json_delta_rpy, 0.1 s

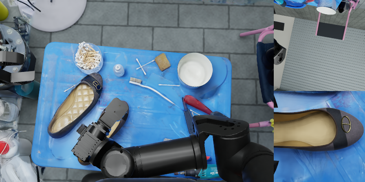R 206 112 61, 4 5 -100, -65 -76 -6, 80. L 389 234 287, 0 -100 -4, 17 -4 98, 94. Camera 171 -3 1089, 17 -1 -98, -7 -100 0

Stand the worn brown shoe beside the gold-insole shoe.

{"right": {"position": {"x": -0.2, "y": -2.8, "z": 12.7}, "grip": 0.84}}
